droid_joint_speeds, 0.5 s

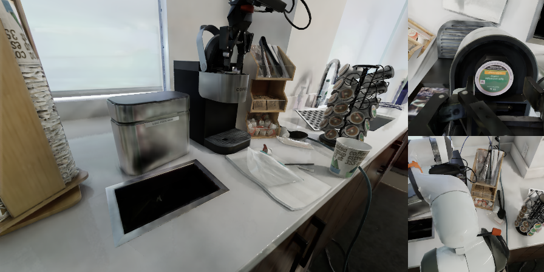R joints 1 28 6 -62 -3 93 -1, 703 66 323, 5 1 -100, -12 99 1, 62. Camera 270 487 329, 74 -53 -42, -57 -82 4

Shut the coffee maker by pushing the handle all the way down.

[0.00, 0.01, 0.00, 0.02, 0.00, -0.02, 0.00, 0.30]
